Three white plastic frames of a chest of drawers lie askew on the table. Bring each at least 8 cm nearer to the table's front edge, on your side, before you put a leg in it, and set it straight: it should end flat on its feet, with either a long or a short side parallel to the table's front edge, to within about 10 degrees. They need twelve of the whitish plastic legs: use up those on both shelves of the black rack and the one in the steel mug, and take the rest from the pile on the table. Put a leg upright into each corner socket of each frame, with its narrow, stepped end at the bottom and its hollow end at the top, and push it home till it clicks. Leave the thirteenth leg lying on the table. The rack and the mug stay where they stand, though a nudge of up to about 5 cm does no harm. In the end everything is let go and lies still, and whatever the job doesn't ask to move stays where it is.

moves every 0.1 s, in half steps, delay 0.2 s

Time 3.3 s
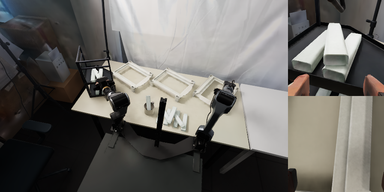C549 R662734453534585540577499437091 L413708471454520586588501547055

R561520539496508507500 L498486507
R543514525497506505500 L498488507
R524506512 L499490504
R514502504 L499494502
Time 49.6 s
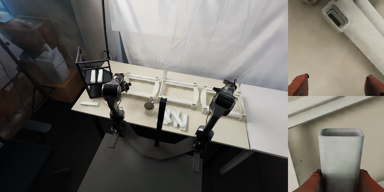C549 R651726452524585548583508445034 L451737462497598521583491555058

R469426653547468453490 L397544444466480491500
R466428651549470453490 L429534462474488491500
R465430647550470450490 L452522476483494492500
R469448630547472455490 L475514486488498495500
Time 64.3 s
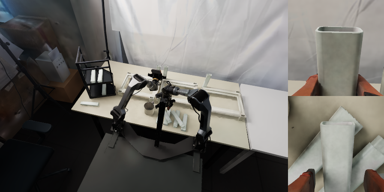C549 R541751430502600499592499538052 L532726526523503597597500477034

R499524502502500501460 L482620482469500515490
R498512501502500501460 L483610484471500515490
R500506500502500501462 L487580489480500510490
R500506500502500501466 L490552493488500508490
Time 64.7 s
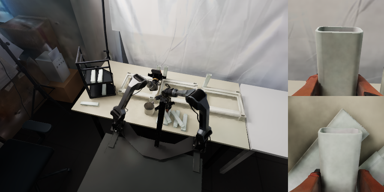C549 R541756430502600499592499538038 L532726526523503597597500477034

R500504500502498501466 L493532496493500504490
R500504500502498501466 L496512499499498502490
R500504500 L496506501498498501490
R500504500 L496500501500498500490
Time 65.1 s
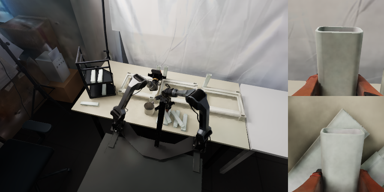C549 R541756430501600499592499538034 L531726526523503597597500477034

R500490500 L496502501500500500525
R500474500 L496502501500500500525
R506450507502504499490 L496502501500498500521
R515426515504508501490 L496504501500498500505
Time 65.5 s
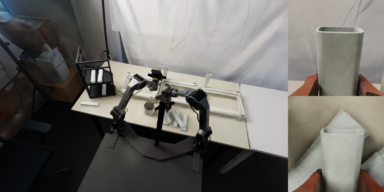C549 R541756430501600500592499538034 L531726526523503597597500477045

R544410546515522500490 L492506488
R574406577525536499490 L490506474
R604412601533550499490 L482510445
R617418610539556497490 L475512422494500500500
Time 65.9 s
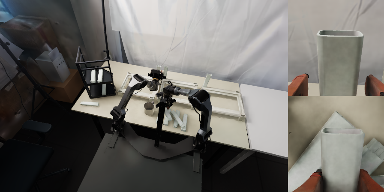C549 R542749431500600501594499535034 L531725526523502597597500477058

R622424615542558500490 L453518418480496483500
R621426617545558504490 L436518423470494467500
R620426622548558507490 L415522435457486450500
R620426620550558508490 L406528442450484442500
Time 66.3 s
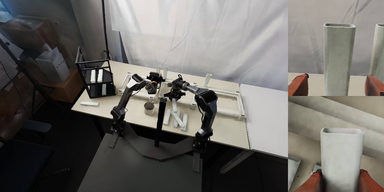C549 R562737449505598520600494502034 L527724514523504597597495477058

R624424619553556512490 L402534447446480436500
R625424616554554514490 L399538452446476434500
R625420616556550515490 L397536455448472434500
R625420616557548517490 L400536456448470434500
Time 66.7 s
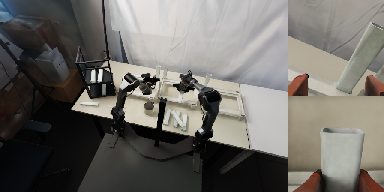C549 R581729467511591541595503469034 L514724504519520596591460491058

R626422614559544518490 L399538454450466433500
R630428611557542519490 L403538453452464433500
R633428608560538520490 L405538450456460434500
R634426605562534520490 L406538448458458435500
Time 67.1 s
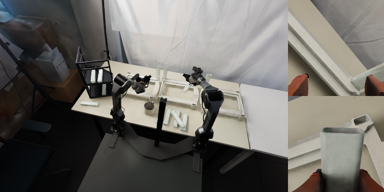C549 R600719485516577562582525448034 L498726498514538592568430519058

R638428598561528518490 L406538448460454434500
R643428592563524515490 L408536447462454434500
R654436572557514504490 L410536447465450435500
R664442555553508495490 L414536446467450437500
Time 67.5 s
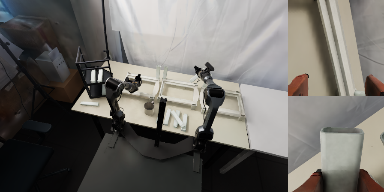C549 R622711501523557579566551445034 L482728491508551586530417546058

R669454524538498474490 L415536443470446438500
R672464498526492459490 L417538443472444437500
R665472473511484443490 L419538444476442438500
R658478457500482434490 L422538445478440440500
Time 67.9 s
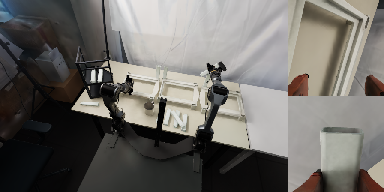C549 R648707509528535589565562455034 L467730484503560580484421560058

R652482444494480429490 L422538447481438441500
R648486437489478426490 L423538449482436443500
R644492429485478425490 L420538454484434444500
R643498426482478424490 L418538459484432444500
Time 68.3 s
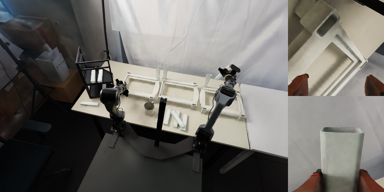C549 R675707502529525592585537463034 L453734477496566575441438552058

R629510428482480430490 L406538471483432447500
R616520431484482438490 L396540480481434449500
R579536450489488455490 L385540498481440449500
R549544469493492469490 L378538510483444449500
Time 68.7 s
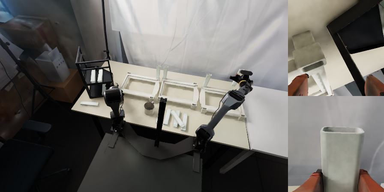C549 R698710491527524593596500472034 L436737472487573567410462523058

R525538485499496482490 L395534518488456449500
R510526497503498489490 L414530519493462452500
R506506498504500493490 L447526511495476462500
R506494498 L471524506496484470500
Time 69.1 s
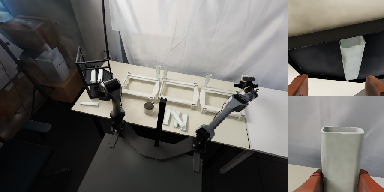C549 R706719485526524593596484477034 L415741474485580558401486493058

R506488498 L494520500496494480500
R504486499 L506518498496498487500
R506486498 L512516497497502490500
R506486498 L512514497498502492500
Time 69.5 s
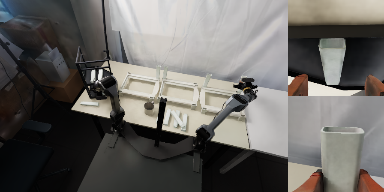C549 R707721485526524594596483477034 L408742476488582556401497483058

R504488499 L512514497498502492500
R502488499 L512514497498502492500
R502488499 L510512497498500492500
R502490499 L508508498
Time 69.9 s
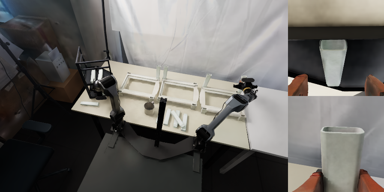C549 R707721486526523594596483477034 L408743476489582556401498484058

R502492499 L505504496
R500492500 L501502498
R502494499
R500496500
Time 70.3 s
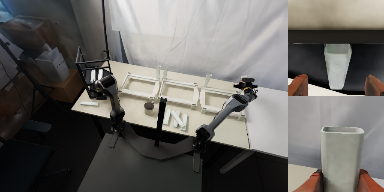C549 R707720486526523594596482477034 L409744476491583555401500484058

R500496500
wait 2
R501518498496500501490 L501510504
R503538497494502500490 L500518508
R503544497492502500490 L495534518
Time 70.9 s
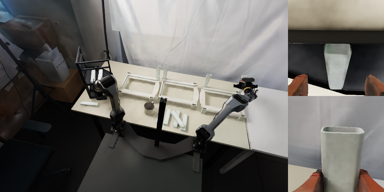C549 R707720486526522594596482477034 L409744476491583555401501483058

R503552495492502502490 L493546527
R502548506493502506490 L492544529
R500544515493502506490 L491536527
R494536523495502506490 L489528528502500506500
